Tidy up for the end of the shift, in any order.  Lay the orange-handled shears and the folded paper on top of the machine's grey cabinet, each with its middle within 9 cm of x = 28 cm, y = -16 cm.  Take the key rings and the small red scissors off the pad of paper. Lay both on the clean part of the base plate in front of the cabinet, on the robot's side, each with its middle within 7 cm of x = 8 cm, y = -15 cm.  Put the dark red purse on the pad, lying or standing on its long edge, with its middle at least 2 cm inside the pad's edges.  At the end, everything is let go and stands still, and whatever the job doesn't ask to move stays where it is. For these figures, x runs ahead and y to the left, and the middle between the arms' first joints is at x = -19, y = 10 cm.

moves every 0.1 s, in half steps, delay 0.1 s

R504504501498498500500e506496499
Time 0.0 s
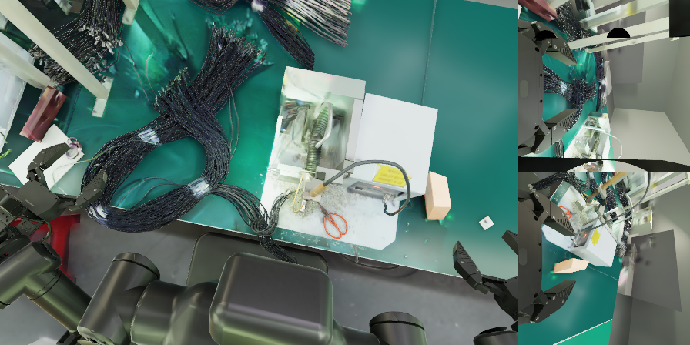C579 R625689254482556581598501521108e592704163 L408692300554527580583502444108e422712190

R517514508494496497500e524486495
R532528518485492496500e547468490
R545544525475486493500e569450489
R556562529469482492500e586434493
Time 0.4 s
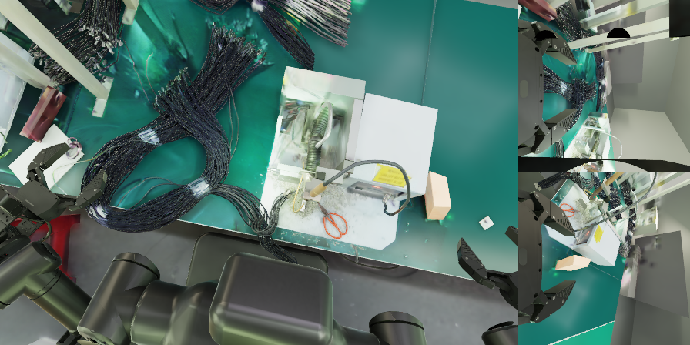C579 R630692257481562576597500525108e598700162 L408692300554527580583502444108e422712190

R564580532463482491500e593420501
R570596530456482489500e596406512
R573606523452482486500e596398526
R576616513447482482500e590394541
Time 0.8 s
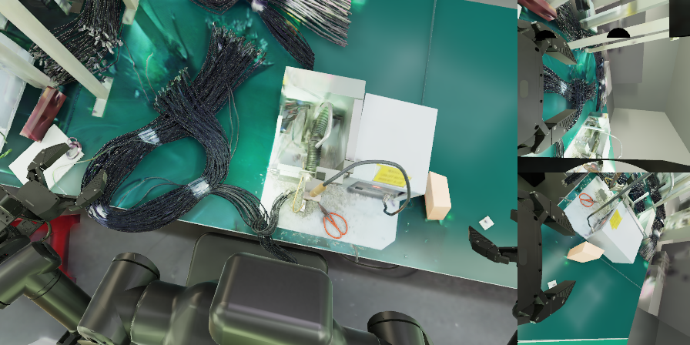C579 R643708264478581555593500536108e616684164 L408692300554527580583502444108e422712190

R581616500447484480500e579396555
R583610488451486480500e564404563
R586596477455486477500e551416568
R583580472459488477500e539428568
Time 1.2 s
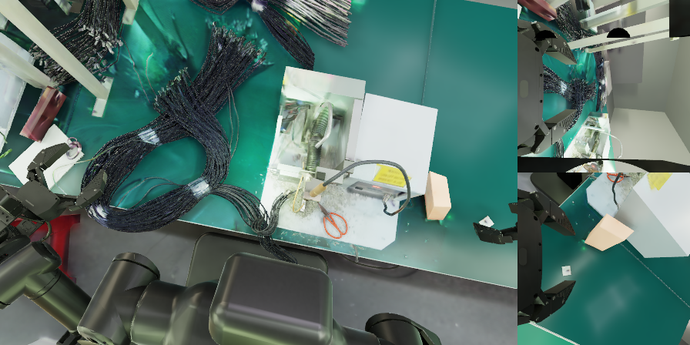C579 R660729264487596523589501546108e630665174 L408692300554527580583502444108e422712190

R573558473465490480500e528444563
R556540477474494485500e516460550
R534522486485496490500e510476531
R515510492493498495500e503490512
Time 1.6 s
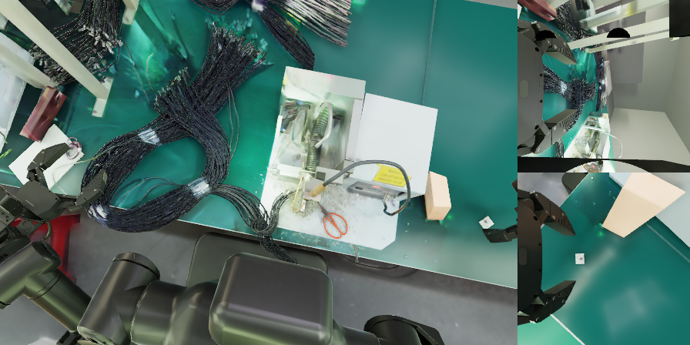C579 R673739260499600503586500551108e636654185 L408692300554527580583502444108e422712190

R503504496
hold
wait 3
R499512504e501498506
R491530511500496500500e504492516
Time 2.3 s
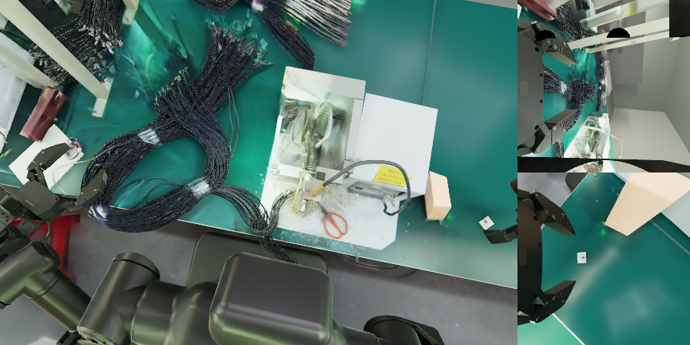C579 R674740260500600501586499552108e636653186 L408692300554527580583502444108e422712190

R487534512e504490518
R493518505e501496510
R498506498
hold
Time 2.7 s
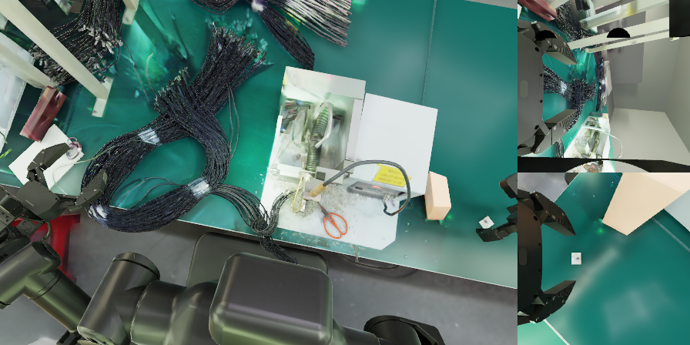C579 R673745261500600500585500553108e637652189 L408692300554527580583502444108e422712190

hold
hold
hold
R500502500500500500460
R500504500500500500460
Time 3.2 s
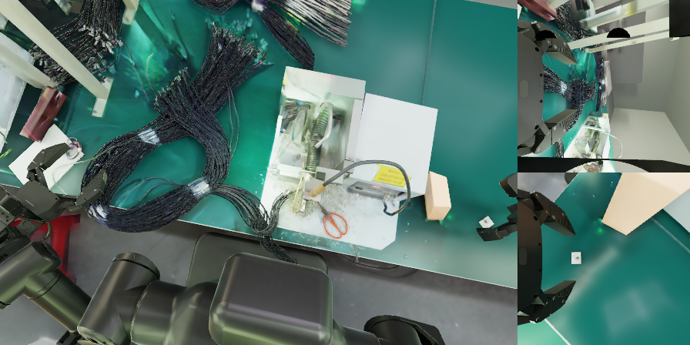C579 R673744261500600501585499553106e637652189 L408692300554527580583502444108e422712190

R500506500500500500460
R500506502500500500461
R500504502500500500477
R500504502500500500487
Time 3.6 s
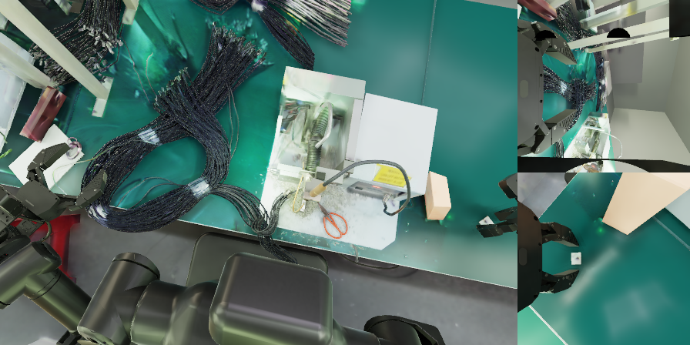C579 R673746261500600500585500553058e637652189 L408692300554527580583502444108e422712190

R498504502500500500495
R499504504
R500504504
R500504502
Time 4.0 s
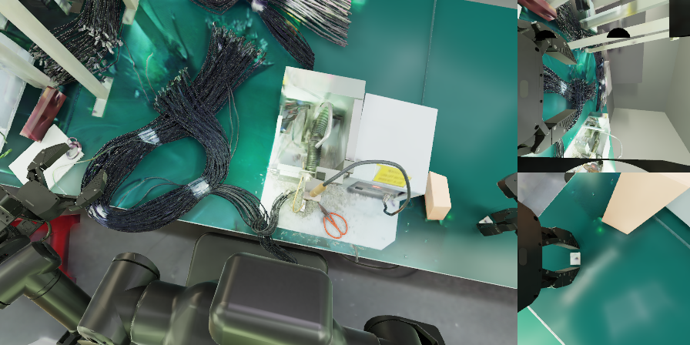C579 R672747261500600500585500553050e637652190 L408692300554527580583502444108e422712190

R500504502
R498504502
R500504502
R500506502
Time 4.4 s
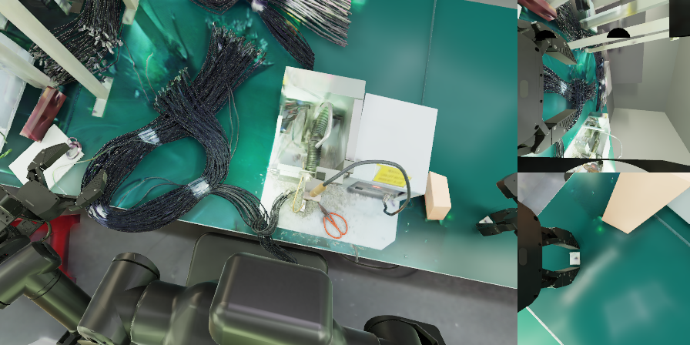C579 R673747261500600500585500553050e637651190 L408692300554527580583502444108e422712190

R500506502
R500504502
R500500500
hold
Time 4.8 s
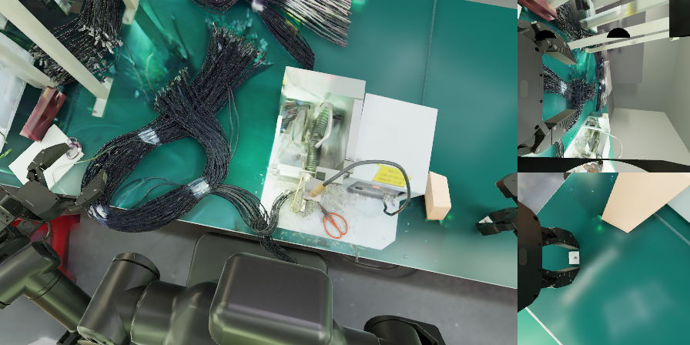C579 R673748261500600500585500553050e637651190 L408692300554527580583502444108e422712190

hold
hold
hold
R500498502500500500475
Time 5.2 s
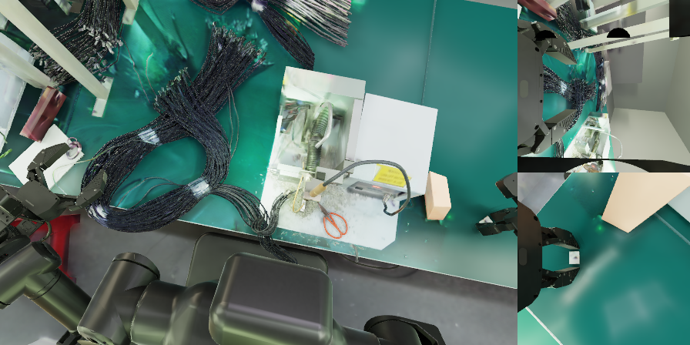C579 R673748261500600500585500553050e637651190 L408692300554527580583502444108e422712190

R498498502500500500475
R498500502500500500481
R498502500500500500492
R498502498500500500493
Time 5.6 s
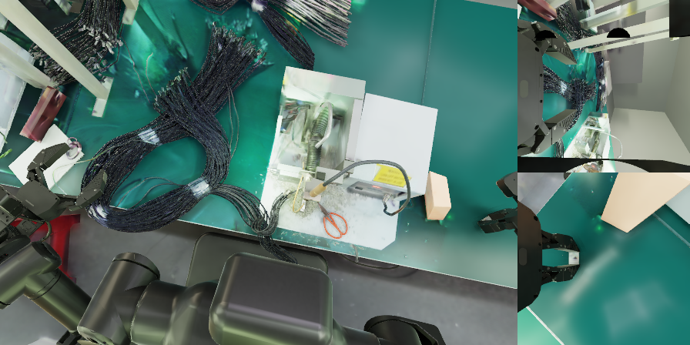C579 R673747262500600500585499553033e637651191 L408692300554527580583502444108e422712190

R498502498500500500493
hold
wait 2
R494486513500504500490
R487470528502508500490
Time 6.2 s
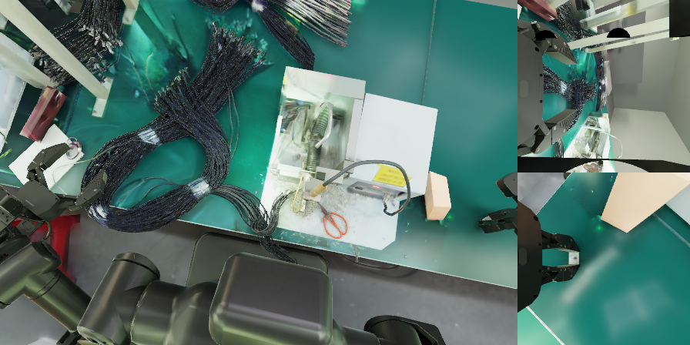C579 R672747262500600500585500552033e637650191 L408692300554527580583502444108e422712190

R478440553501512496490
R472420568501518496504
R461406577502518498500
R455406572500518500490
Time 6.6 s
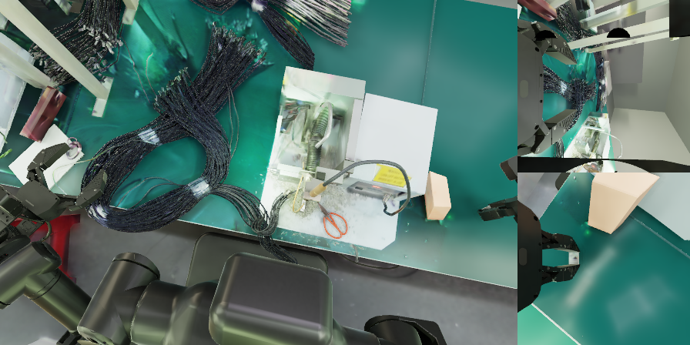C579 R666734272500600500591500540033e637642200 L408692300554527580583502444108e422712190

R446408569500512504490
R440410566501506508490
R435416560504498514504
R431416563510492515500
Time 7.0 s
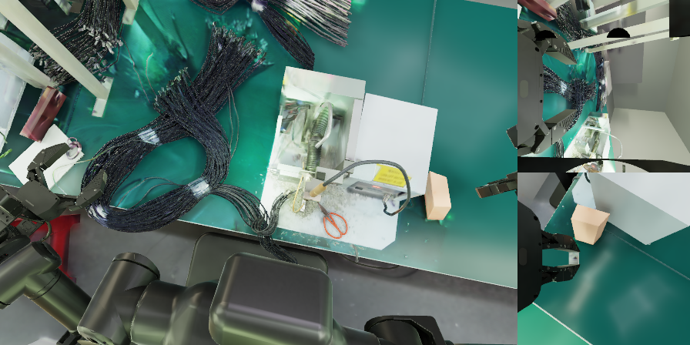C579 R655719283495600499593505535033e636633210 L408692300554527580583502444108e422712190

R432418567514488514490
R430418569516484516490
R432420571520480516504
R434422569520480516500
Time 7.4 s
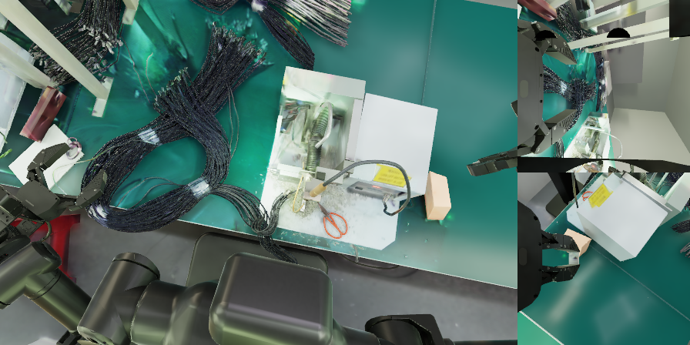C579 R641704296483598507589512545033e634627215 L408692300554527580583502444108e422712190

R432422571522480515490
R434420573522480513490
R461450543513488508504
R488482516504496501500
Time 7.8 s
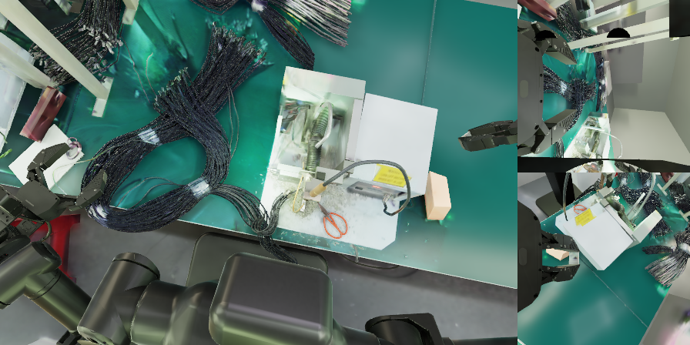C579 R628690309472594518580513558033e632624217 L408692300554527580583502444108e422712190

R500500500500500500490
hold
R478518519501484488504e492494519
R416560553500444466500e472484566
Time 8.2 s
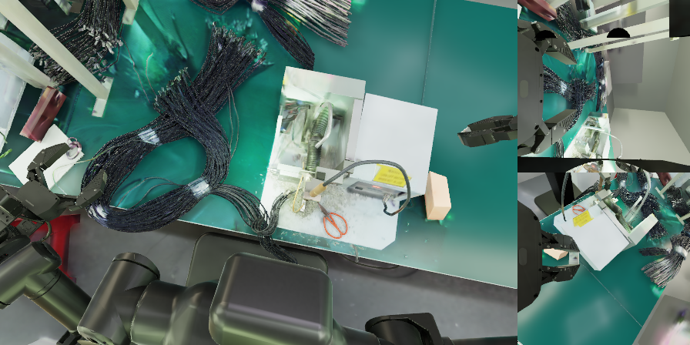C579 R627689310472594519579512560033e631623219 L408692300554527580583502444108e422712190

R347602567498410454490e452482603
R346602541496420466490e453492593
R420558508494462485504e475500545
R484518500498492496500
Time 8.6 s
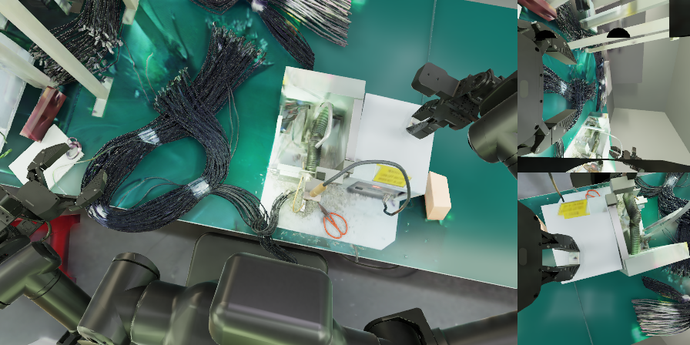C579 R603704320489599509544497590033e625620233 L408692300554527580583502444108e422712190

R500500502500500500490
hold
R500500502500500500504
R500498502500500500540
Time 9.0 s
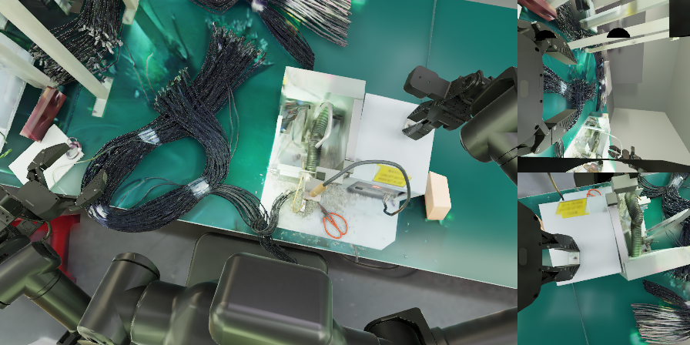C579 R603705320489599508542497591033e624621234 L408692300554527580583502444108e422712190

R500496500500500500540
R501488490504502501540
R503480477509506505533
R509462457515514510522
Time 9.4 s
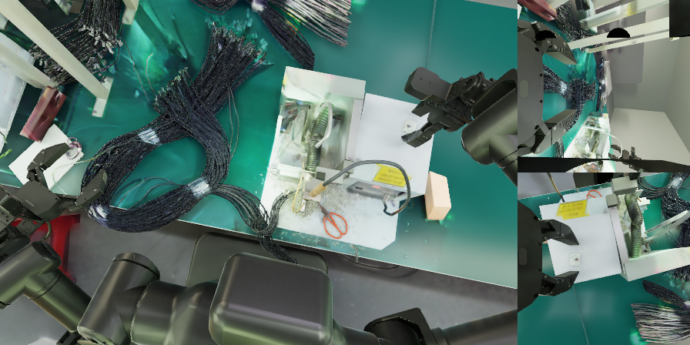C579 R603704319489599510543496590074e626622230 L408692300554527580583502444108e422712190

R512448438520518514512
R513434424524520517505
R512430416529522519500
R513426414531524518500
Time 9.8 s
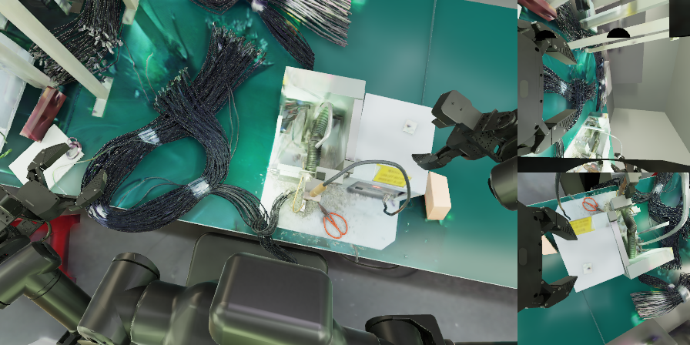C579 R605695305482595524555490583091e634629210 L408692300554527580583502444108e422712190

R513424414532524516500
R513422414534520516500
R515422411534518514500
R519426413533514506500
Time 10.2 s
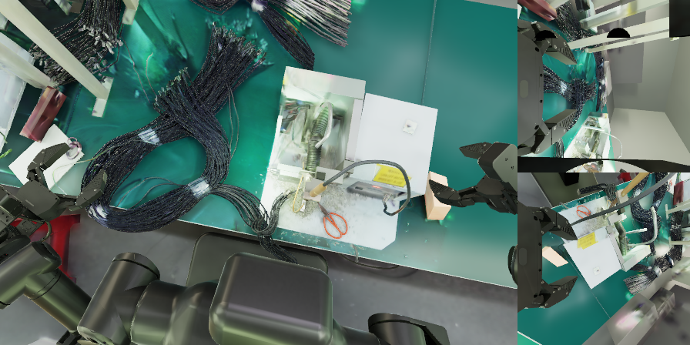C579 R609681287477585546569481570091e636653185 L408692300554527580583502444108e422712190

R524432414534510500500
R516462450520506498500
R510490483506504499500
hold
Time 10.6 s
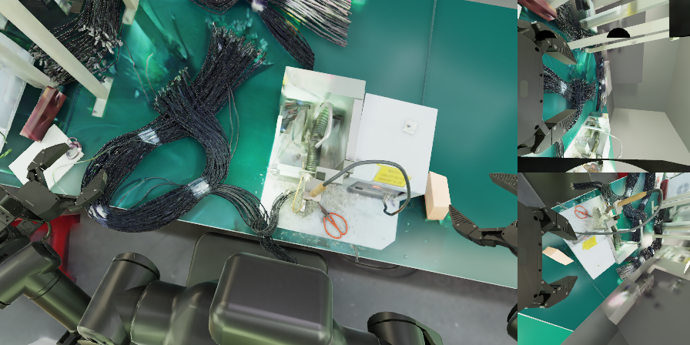C579 R612670274479576562573470561091e628668171 L408692300554527580583502444108e422712190

hold
R498514496498502502500e495506495
R490552485493504511500e483520476
R474604469485508524500e462534452
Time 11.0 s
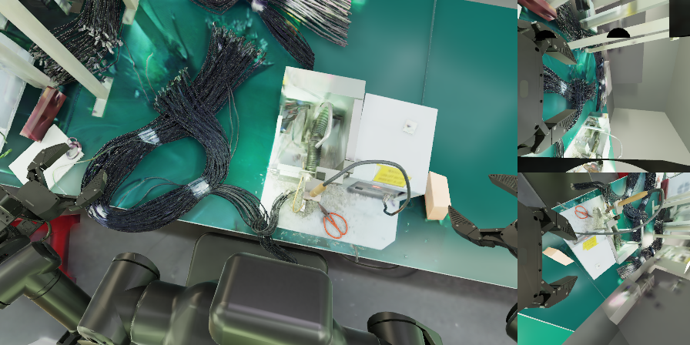C579 R612672273479576562574471561091e627669169 L408692300554527580583502444108e422712190

R455648447476514535500e443542429
R436668425471518542500e422540411
R417670403467524546500e403530397
R404656391468528548500e388514393
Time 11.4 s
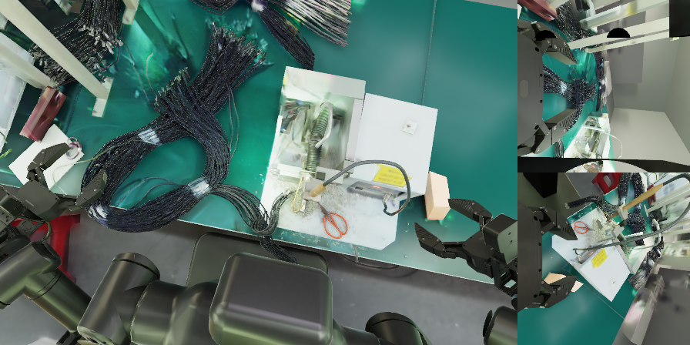C579 R602700262466578553584499554091e615676155 L408692300554527580583502444108e422712190

R395632386469532546500e380494396
R396602392471534540500e382478408
R406572407474530533500e396470428
R427546430479524525500e419470450
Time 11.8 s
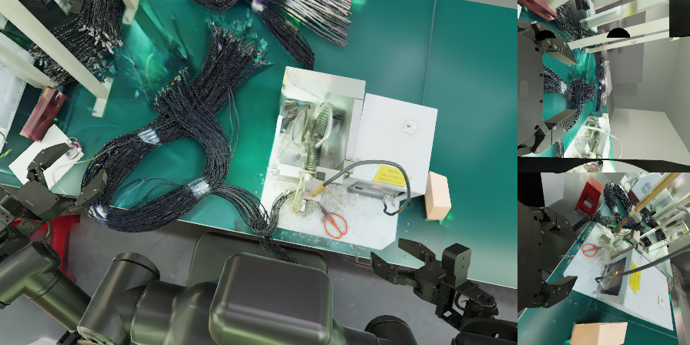C579 R583724242455576547589534532091e593676137 L408692300554527580583502444108e422712190

R454526457488516516500e448478470
R479510480495506507500e474490487
R493504495
hold
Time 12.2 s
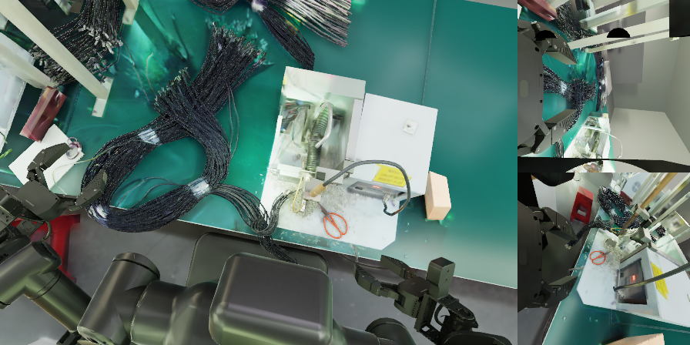C579 R575728235452575546588544520091e584672131 L408692300554527580583502444108e422712190

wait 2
R496500502e500500500
R495502509e502504502
R494504517504500498500e507508505
R491508527505500495500e507512507
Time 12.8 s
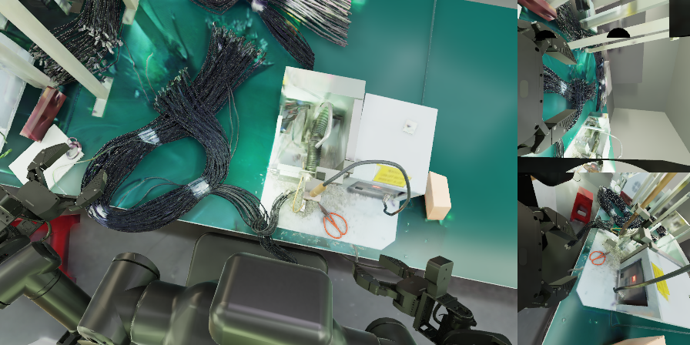C579 R575729236452575546588544520091e585673132 L408692300554527580583502444108e422712190

R486508536507500495500e514516512
R479508541508498497500e520520518
R475508545507500495500e525524521
R474508550509500493500e527526525
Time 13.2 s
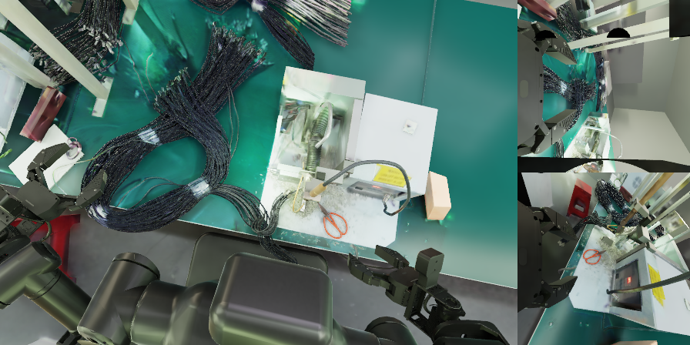C579 R572731242456575549590539521091e587676134 L408692300554527580583502444108e422712190

R472506552509500493500e528526529
R468504550507500493500e532528532
R468502548507500493500e532528534
R469502546507500491500e530524535
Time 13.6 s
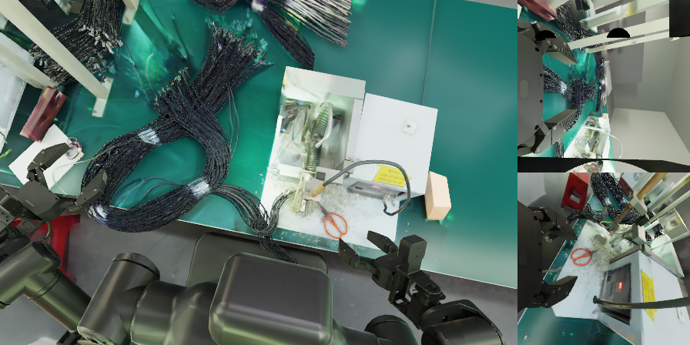C579 R568733252461575554592532522091e593681140 L408692300554527580583502444108e422712190

R467502540507502491500e530522535
R468502536505502491500e529520535
R467502528503502492500e531520538
R473500524503502490500e531518538
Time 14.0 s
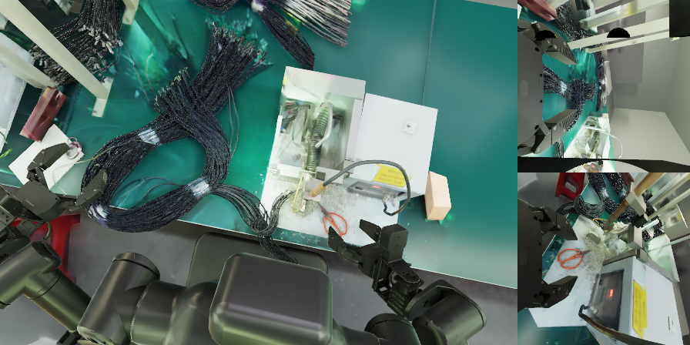C579 R563734260469576557595524521091e599686147 L408692300554527580583502444108e422712190

R476502515501502488500e529514537
R479502511501502488500e527512537
R483502506501500488500e524510533
R488502501499500488500e524508533
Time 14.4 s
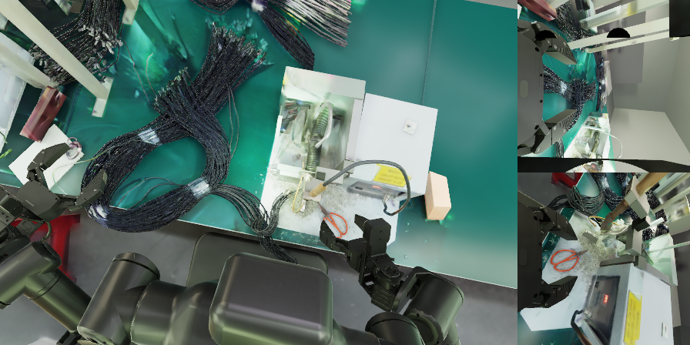C579 R560735263478578558597514518091e605688154 L408692300554527580583502444108e422712190

R492500499499502488500e524506531
R496502497499502488500e520504528
R497502492499502488500e517502524
R499500494499502490500e515502522
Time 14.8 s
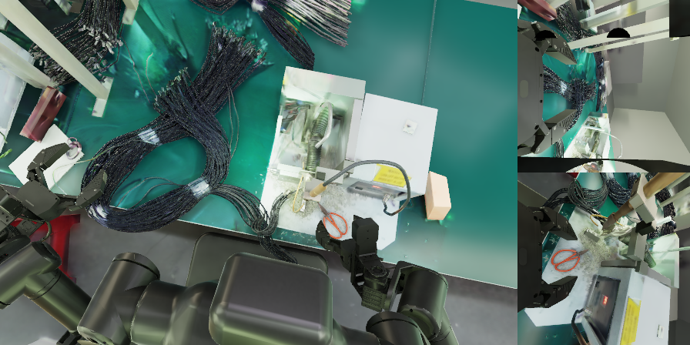C579 R559735262486581558599505516091e609689160 L408692300554527580583502444108e422712190

R499500494497500492500e512502519
R500500496e510502515
R502500498500500496500e505500507
Re502500504
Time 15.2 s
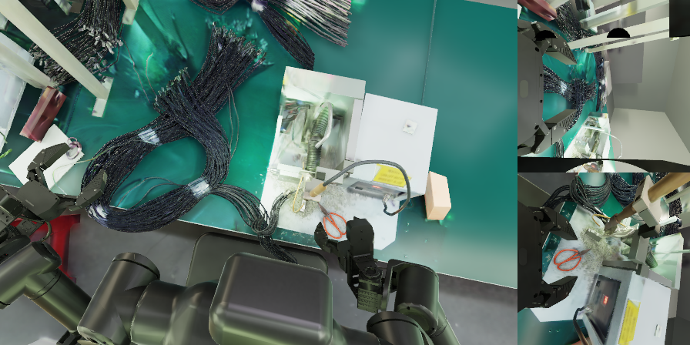C579 R559735261491582557599501515091e611690163 L408692300554527580583502444108e422712190

hold
hold
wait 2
R500510502e495502495
R503532506e482504482
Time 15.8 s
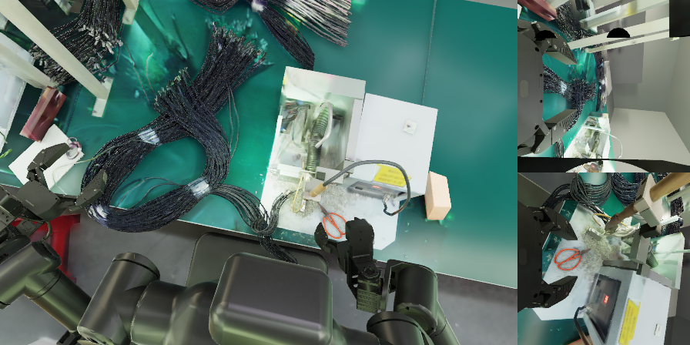C579 R560736261492582557599500515091e611690163 L408692300554527580583502444108e422712190

R506552501e472506469
R505550493e472502469
R501528488e486500482
R497510492
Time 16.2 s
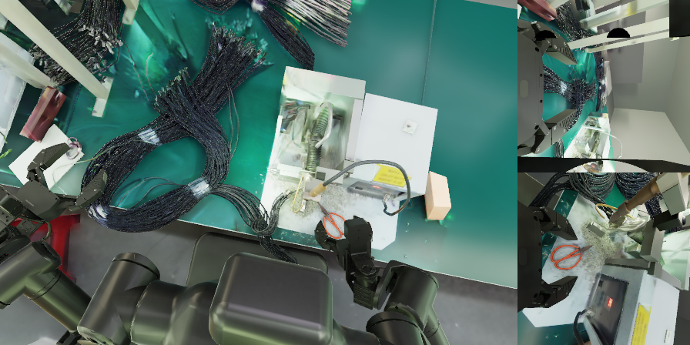C579 R561743262492581557599499515091e607691159 L408692300554527580583502444108e422712190

R498504496
R500502496
hold
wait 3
R500504500500500500463
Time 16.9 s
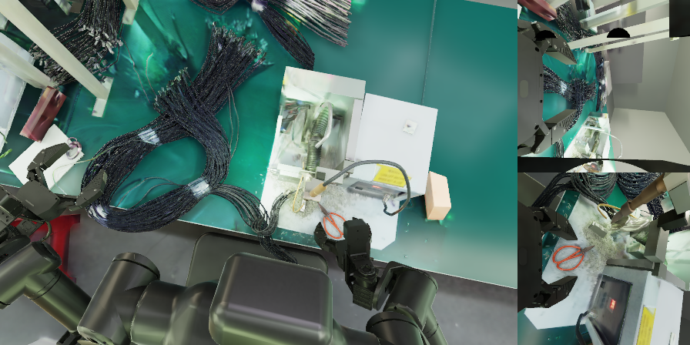C579 R561744262491582557599500515091e607690158 L408692300554527580583502444108e422712190

R500504500500500500463
R498506498500500500469
R498504498500500500486
R500506496498500500488e513492504
